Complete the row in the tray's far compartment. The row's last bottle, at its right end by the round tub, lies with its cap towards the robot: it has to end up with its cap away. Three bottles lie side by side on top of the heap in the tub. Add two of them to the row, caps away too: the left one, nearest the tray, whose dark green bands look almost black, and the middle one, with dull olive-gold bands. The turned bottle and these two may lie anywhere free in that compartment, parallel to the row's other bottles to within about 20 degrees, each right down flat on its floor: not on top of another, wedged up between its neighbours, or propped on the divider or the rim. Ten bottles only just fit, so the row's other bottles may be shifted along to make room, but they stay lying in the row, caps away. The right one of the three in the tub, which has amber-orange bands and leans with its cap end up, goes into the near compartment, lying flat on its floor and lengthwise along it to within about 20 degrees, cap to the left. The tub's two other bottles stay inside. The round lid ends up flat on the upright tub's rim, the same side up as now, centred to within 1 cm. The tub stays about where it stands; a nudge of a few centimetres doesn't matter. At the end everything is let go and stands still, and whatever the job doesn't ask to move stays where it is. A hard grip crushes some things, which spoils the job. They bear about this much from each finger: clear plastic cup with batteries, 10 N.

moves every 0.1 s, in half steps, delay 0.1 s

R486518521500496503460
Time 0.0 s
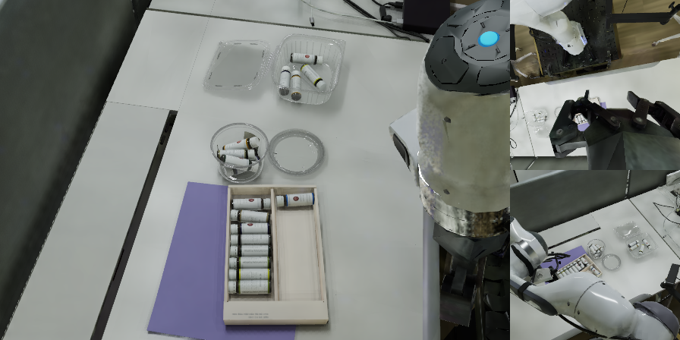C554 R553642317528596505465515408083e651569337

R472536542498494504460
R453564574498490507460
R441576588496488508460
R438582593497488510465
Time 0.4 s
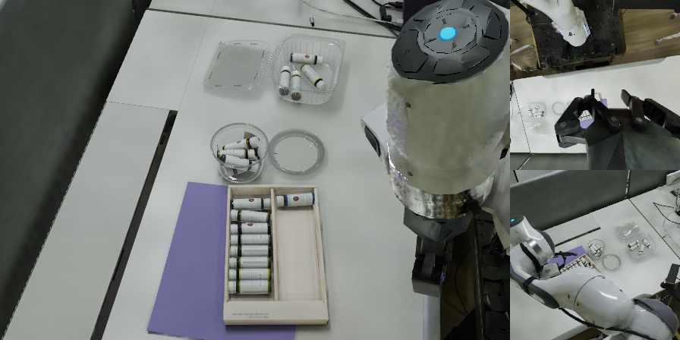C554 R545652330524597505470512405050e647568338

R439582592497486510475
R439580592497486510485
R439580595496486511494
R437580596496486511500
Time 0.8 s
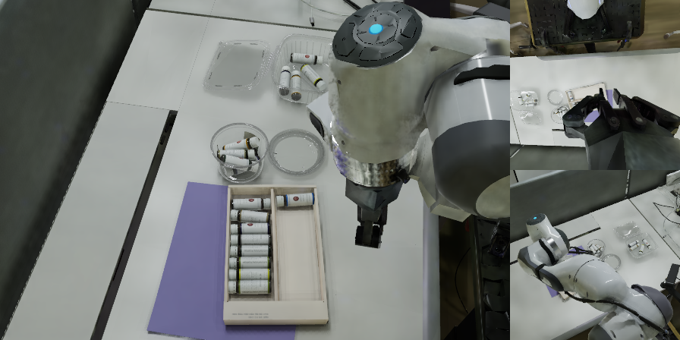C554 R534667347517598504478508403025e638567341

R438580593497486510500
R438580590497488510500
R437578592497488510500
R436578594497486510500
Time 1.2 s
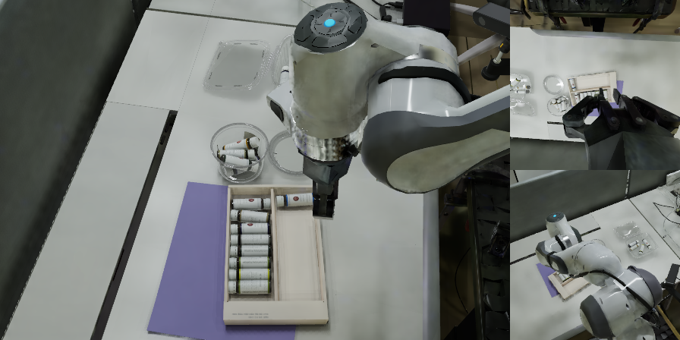C554 R521684366510599503487504401025e623568347

R437580592497486510500
R442580585497488510500
R445578580496490508500
R450574569496494505500
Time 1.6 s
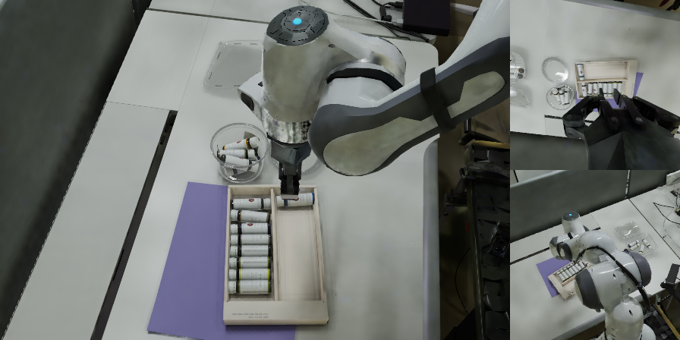C554 R508703387502600502496502400025e604575356

R452574565497496502500
R455576563498496501500
R455578563500496503500
R462564552
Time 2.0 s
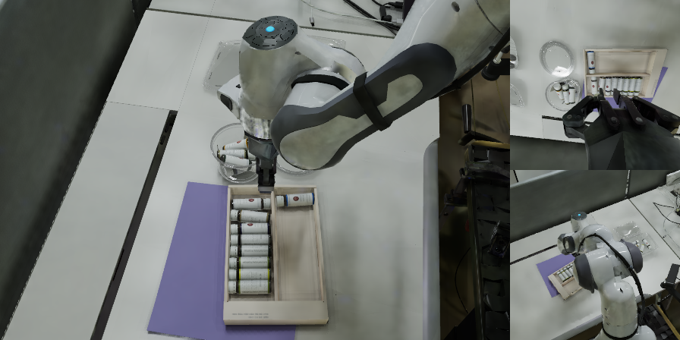C554 R501717399501600501499501400025e591583363

R469550539498498504500
R483520518
R494504505
R500496497
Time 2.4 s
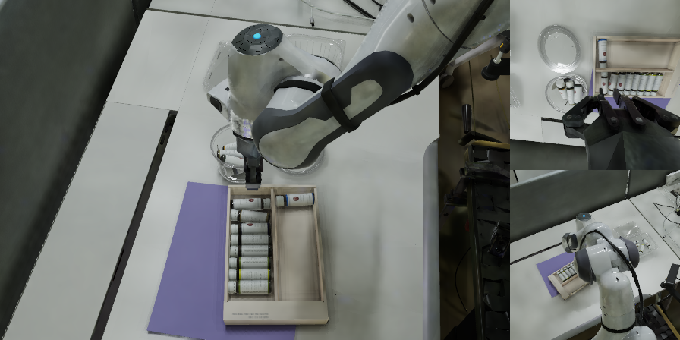C554 R496726406499600500500500400025e584591368

hold
hold
hold
hold
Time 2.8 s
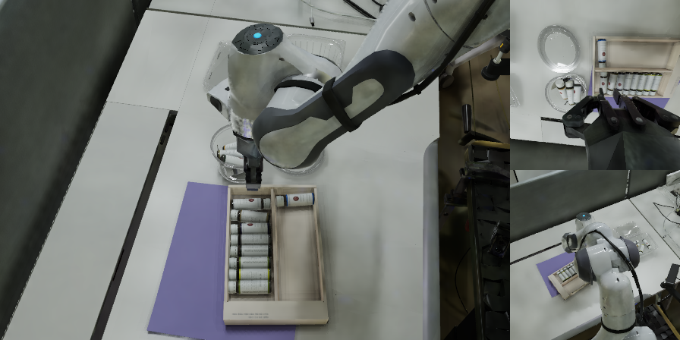C554 R496725405499600500500500400025e584591369

hold
R503524518
R506546534500500497500
R504560532
R495550516
R495522509
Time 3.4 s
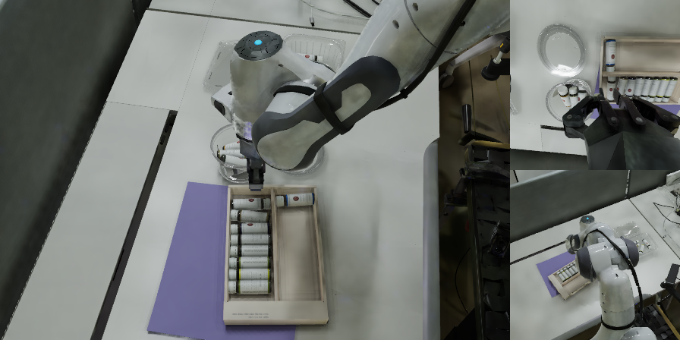C554 R497734410501600500500500400025e581595372

R499504518
R498498527
R498502524
R497504512
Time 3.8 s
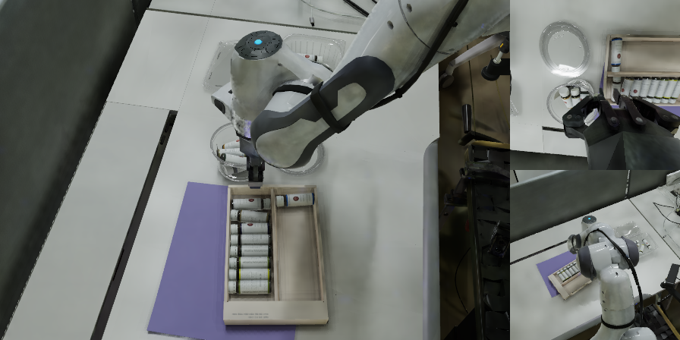C554 R497735414500600500500500400025e580597373

R498502504
hold
hold
R499502473
R500506447
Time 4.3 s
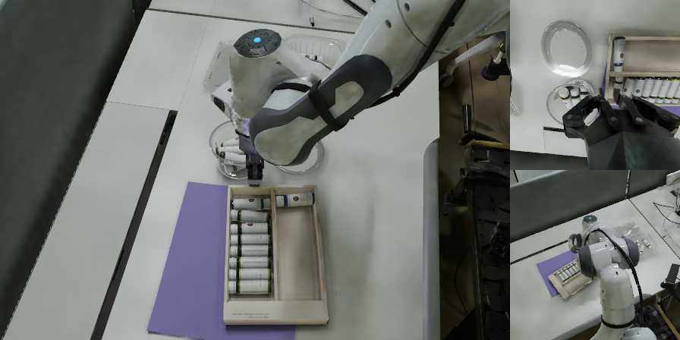C554 R497736414500600500500500400025e579598373

R501522446
R502534466
R502538496
R498534501
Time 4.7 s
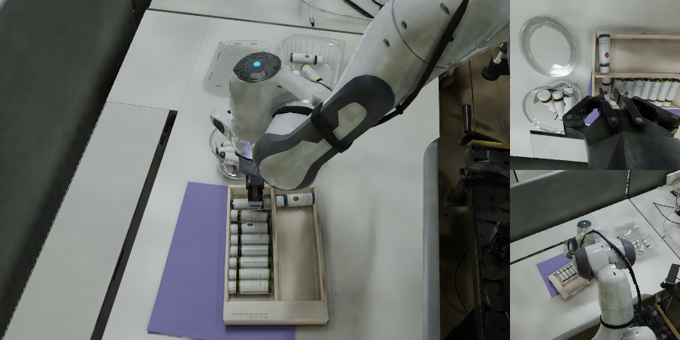C554 R497741405501600500500500400025e578598371

R496520505
R498514507
R499514508
R499516506
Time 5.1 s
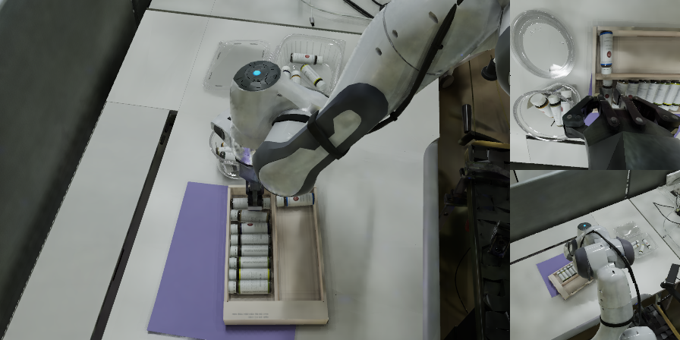C554 R497744406501600500500500400025e576601372

R498510501
hold
R498500497501500502505
R499502496500500500505
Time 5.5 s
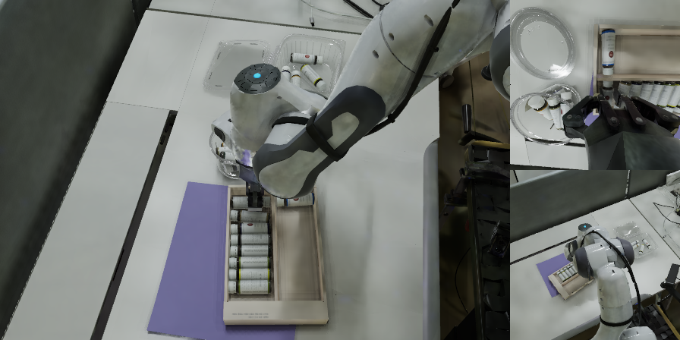C554 R497746406500600500500500400025e576601372

R501502492500500500513
R501502492500500500509
R500504487500500500516
R501504489500500500509
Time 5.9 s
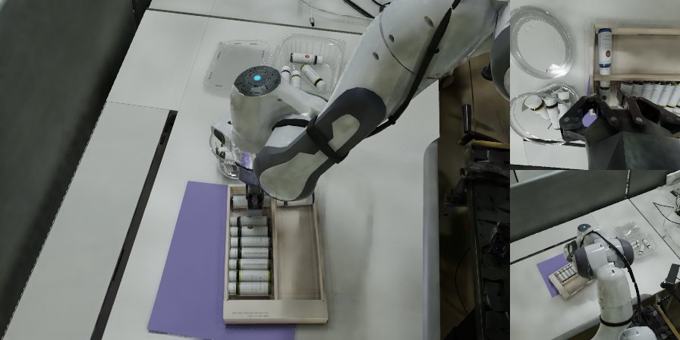C554 R497746405500600500500500400040e576601372

R502506486500500500514
R500506490500500500507
R501504492500500500505
hold
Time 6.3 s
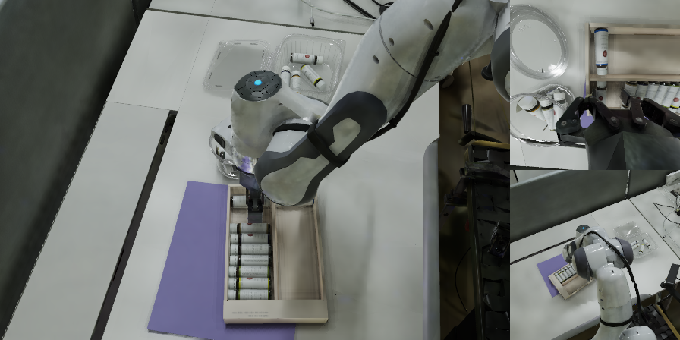C554 R497746403500600500500500400056e576601372

hold
hold
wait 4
R496498505502498499488
R494494515502496499488
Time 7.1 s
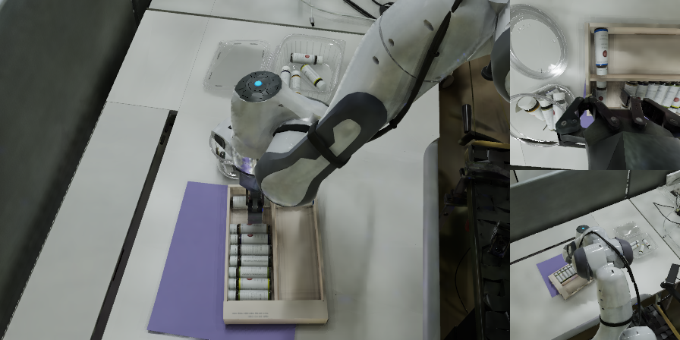C554 R497747403500600500501500400052e576601372

R490490523500494500479
R488488527500494500488
R492494516500496500460
R495498506500498500467
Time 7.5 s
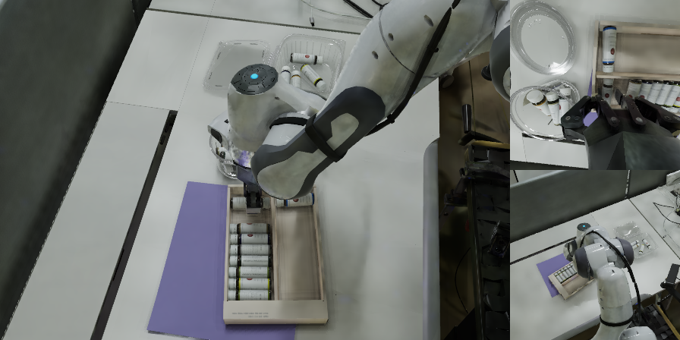C554 R495745406500600500504500400031e576602372

R498500504500500500468
R498500507500500500477
R498500507500500500477
R498500507500500500477
R498500504
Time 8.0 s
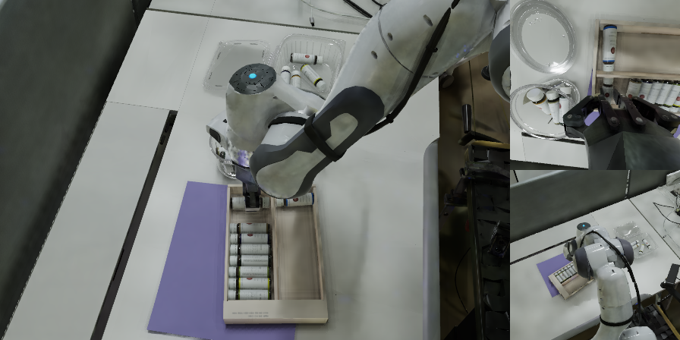C554 R495745406500600500504500400023e576602372

hold
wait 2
R500472500
R500446500
R502446499500522500490
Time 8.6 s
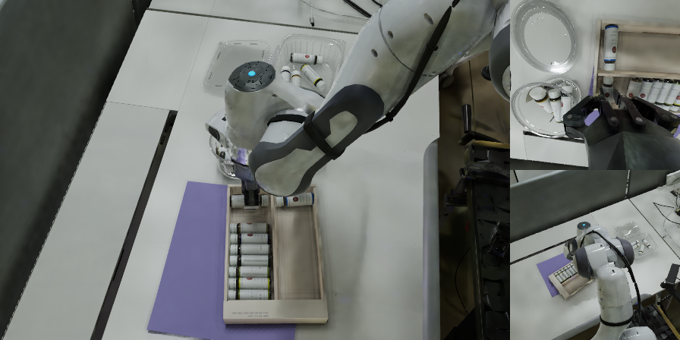C554 R494741407500600501504501400023e576601372

R505468496500542500490
R502496496500568500490
R498496497500588500490
R498490497500594500490
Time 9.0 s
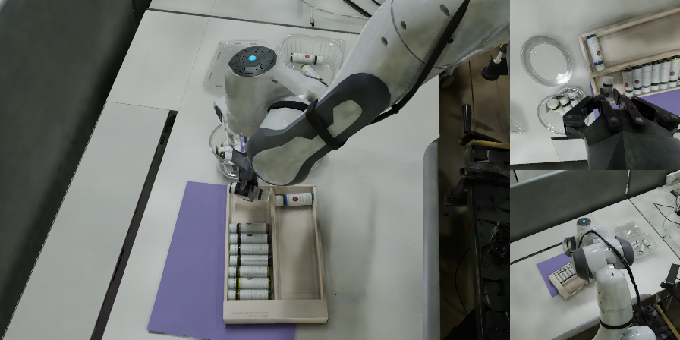C554 R494737407500600500457500410023e578597368

R500490497500596500490
R500490497502598499490
R500490497502600499490
R498492497502600499490
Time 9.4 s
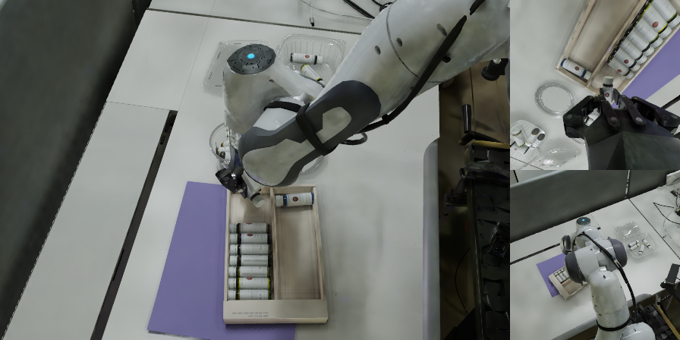C554 R494735406501600500407501463023e575598362

R497496500503598500490
R497500500502598499490
R498500497500598500490
R498500497500598500490
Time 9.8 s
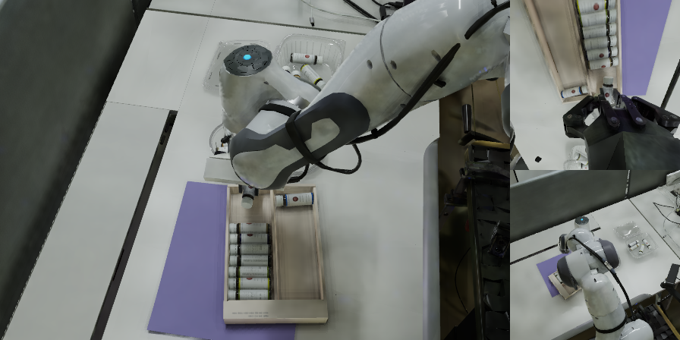C554 R494735407501600500404501527023e573599356

R500500500501598502490
R499502498502598499490
R498502497500598500490
R496502498500588500490
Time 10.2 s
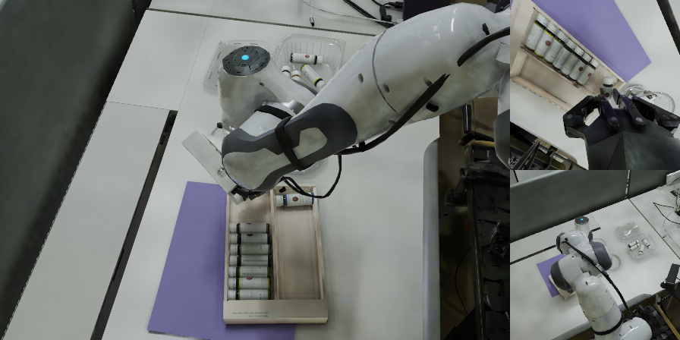C554 R494736407501600500455501589023e571601350

R499502498500578500490
R499500498502556499490
R497498500500538500490
R499498498500520500490
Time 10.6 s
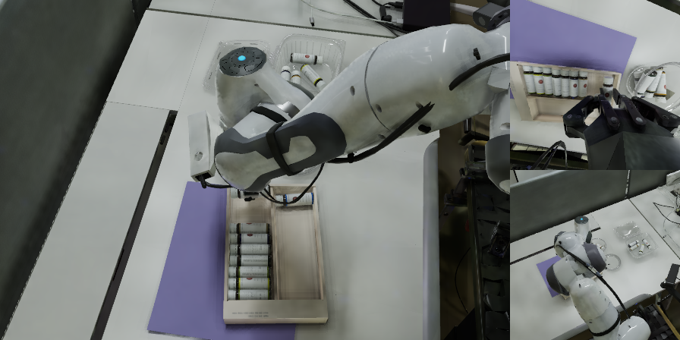C554 R493736407501600500494500600023e569603347

hold
hold
hold
hold
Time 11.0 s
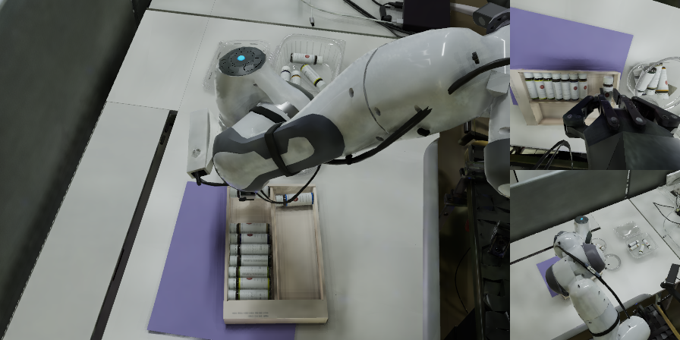C554 R493736407501600500500500600023e569604346

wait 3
R498510497500498500490
R495522496499496498490
R496534498
R496536501
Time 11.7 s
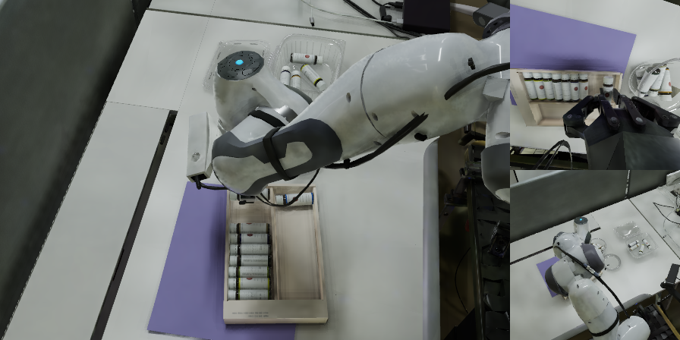C554 R493739406502600500499500600023e568605346

R497528502
R496520501
R496510501
R498504501
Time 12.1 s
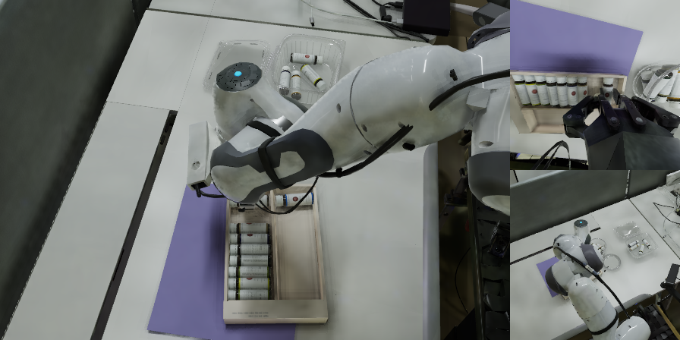C554 R493744406502600500499500600023e566609347

R497500500501500502514
R497502500501500502506
R499502498500500500506
hold
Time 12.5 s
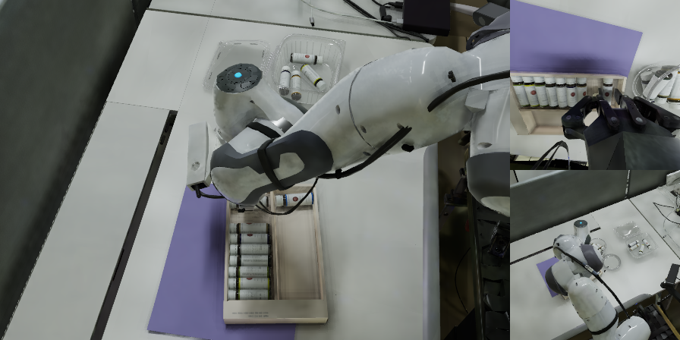C554 R493744406502600500498500600028e566609347

hold
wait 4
R500474503500494500494
R499448506500488500494
R499442511499456498500
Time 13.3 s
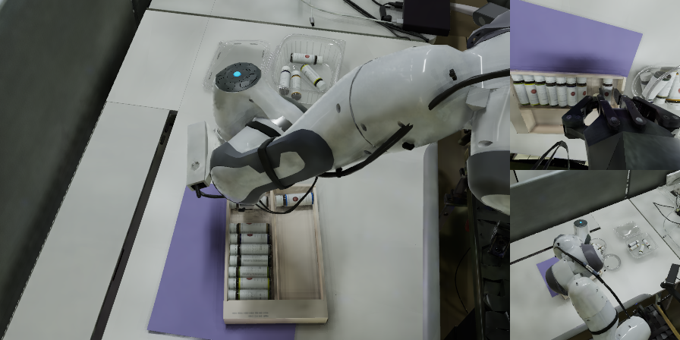C554 R492742407502600500496500600024e566608348

R504456515499424496500
R501472522499408496500
R497468525499400496500
R494458525499398496500
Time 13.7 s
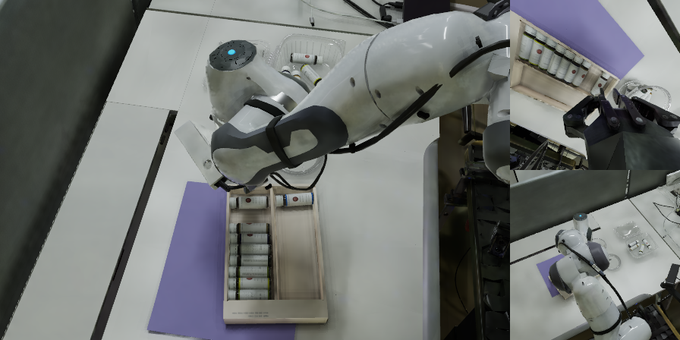C554 R492733410504600502442501581022e570602351

R497460522498398494500
R495466524498398494500
R495466526498396494500
R495476526499398496500
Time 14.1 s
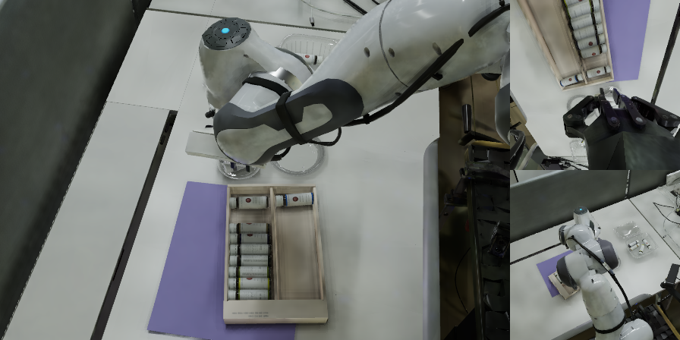C554 R490724417505600506400505507022e574598358

R497484522500398497500
R495498524502398499500
R497502522503398500500
R497506522503398500500
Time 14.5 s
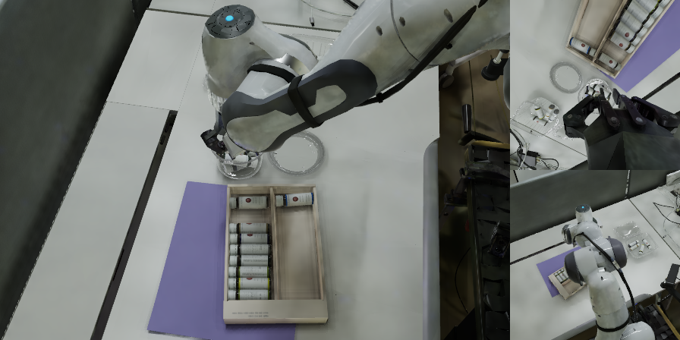C554 R489722421502600510418507443022e577597364

R499508521503396500500
R499508521503406500500
R497508520503418500500
R499506511502440499500
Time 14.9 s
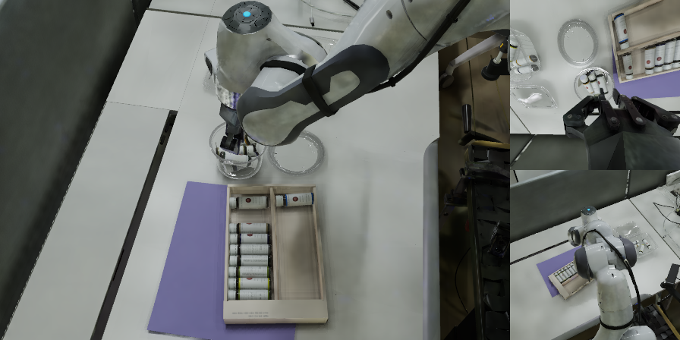C554 R488724426494599511477509403022e580596371

R498506507500458500500
R498502501500480500500
hold
hold
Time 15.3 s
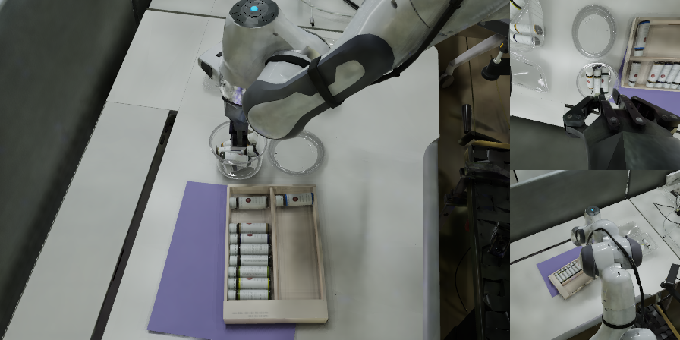C554 R487724428491599510502510400022e581597375

hold
hold
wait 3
R497524500
R494548502
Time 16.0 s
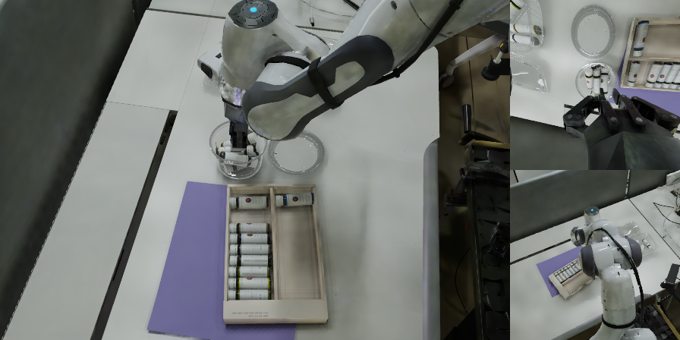C554 R488725428492599510502510400022e581598376

R489560506
R489552509
R492532506
R495524504
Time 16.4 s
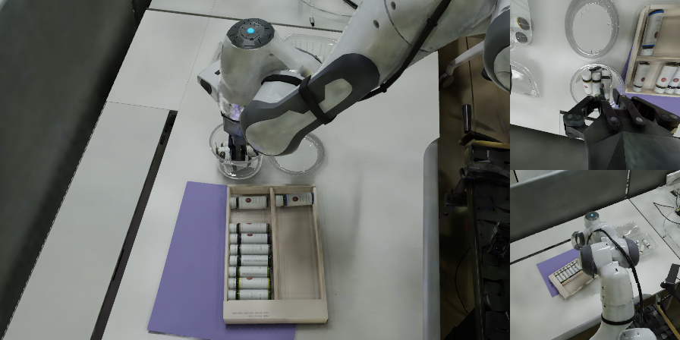C554 R487735428492599510502510400022e577603377

R497514502
R498506501
hold
hold
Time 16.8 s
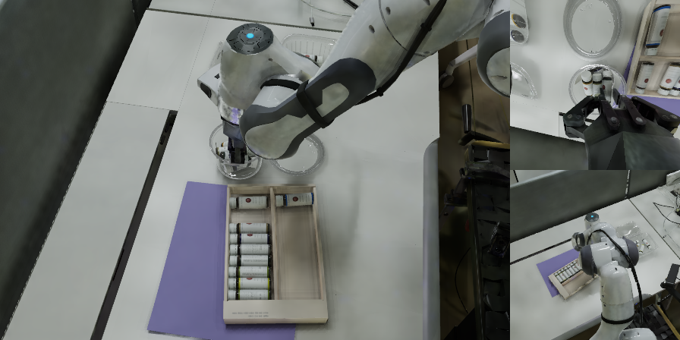C554 R486737429492599510502510401022e576605378

R497502500500502500477
R497504500500502500477
R498504501500500500478
hold
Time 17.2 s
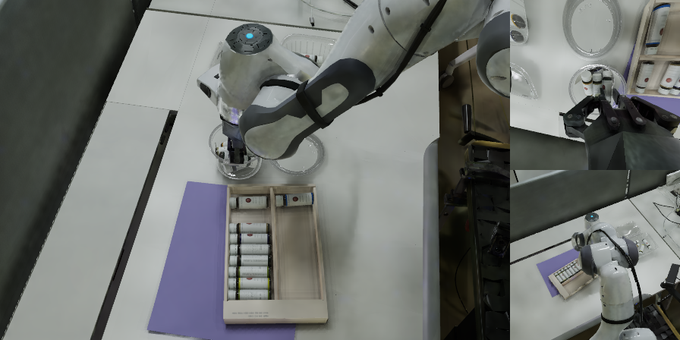C554 R486737429492599510501510401021e576605378

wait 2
R500484500
R500466500
R501430502
R504406502
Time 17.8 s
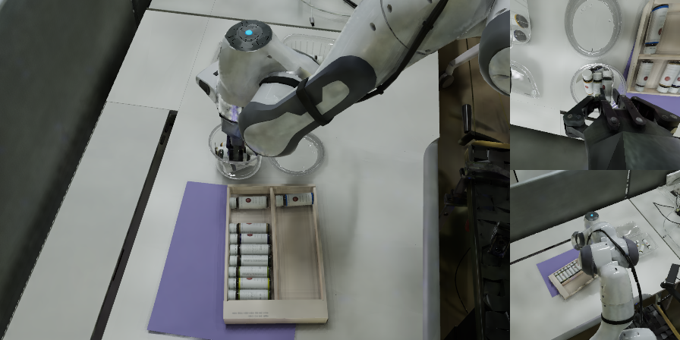C554 R486734429491599510501510401021e577603377

R509420495496516501490
R510446487491532502490
R510480477487562503490
R510490470484584505490
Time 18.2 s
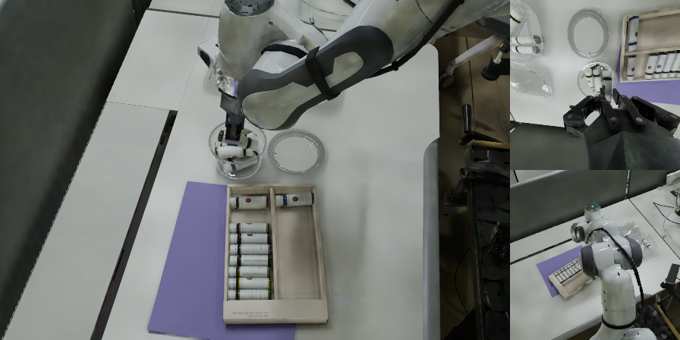C554 R487720428492599507482506402021e582596374

R512496463482592506490
R515496463480596507490
R516496468480596507490
R513496465480596507490
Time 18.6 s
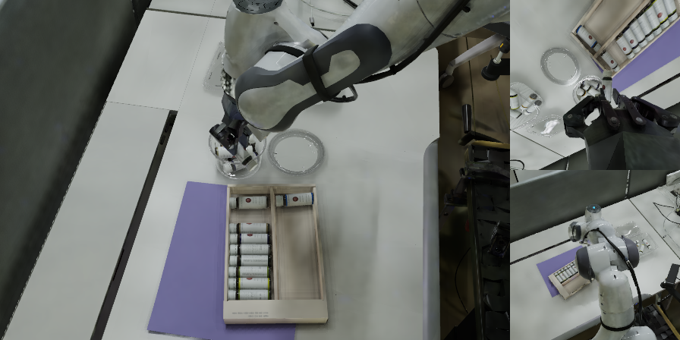C554 R489720421490600499423492437021e582593370

R512500463482596509490
R512502463482594509490
R513504467480594507490
R511504469480596507490
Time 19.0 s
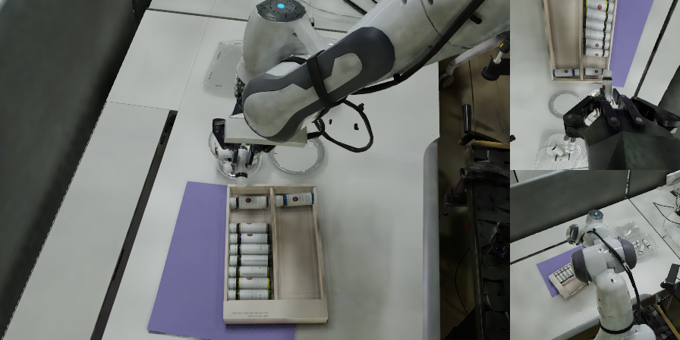C554 R491722413481598494403482514021e583590364

R512508463489596511490
R516516455495596514490
R521530449502596516490
R521538451505596516490
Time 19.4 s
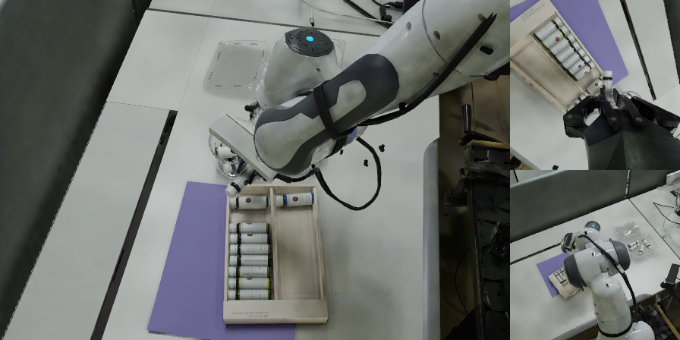C554 R493726405472596506439477576021e581590354

R517540459507588515490
R513536465508576514490
R510522477506556511490
R509514485504540505490
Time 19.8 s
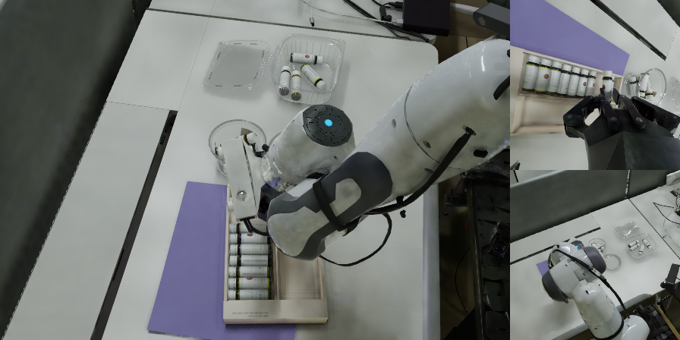C554 R496733398471592525486470594021e576595340

R505504496500520503490
hold
R502496503
R502496503
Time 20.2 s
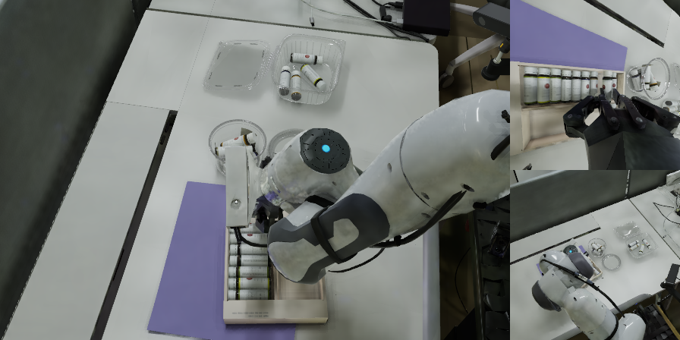C554 R497735398472591530499468595021e575598331

R502496496
hold
hold
hold
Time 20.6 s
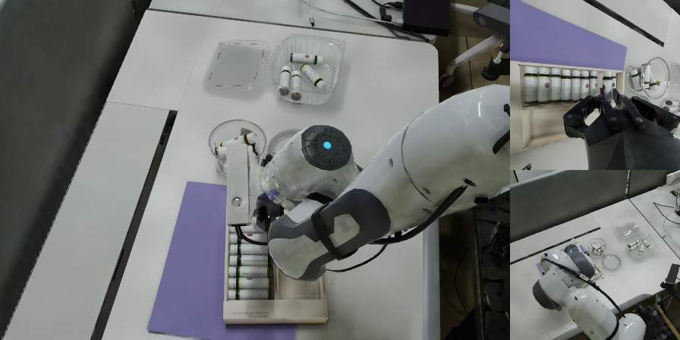C554 R497734397472592529499469595021e575598331

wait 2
R498510501505500496490
R495518504508502491490
R495530506507502492490
R495532509
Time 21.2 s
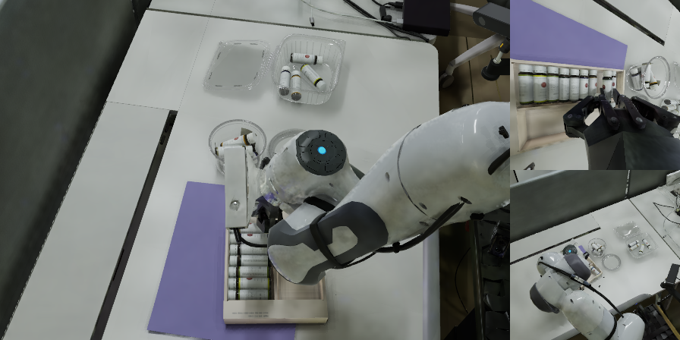C554 R496738397476591533498466594021e573601329

R500524520
R497518522
R493514513
R495512514
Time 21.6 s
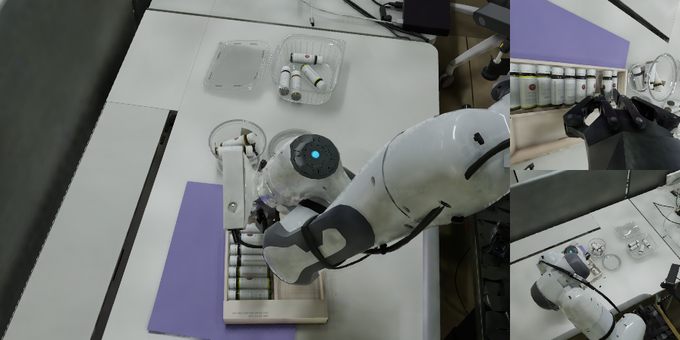C554 R497741400476592532498466594021e570604331

R497506522
R497504522
R497504512
R497504502
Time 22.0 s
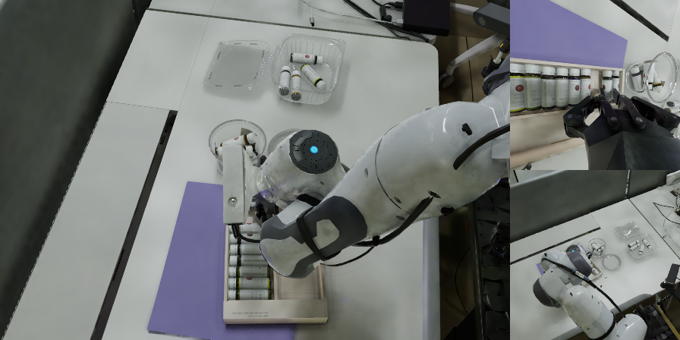C554 R497742404476592532498466594021e569605333

R496504498501500502514
R498504501501500502507
R498502501500500500507
R501502502
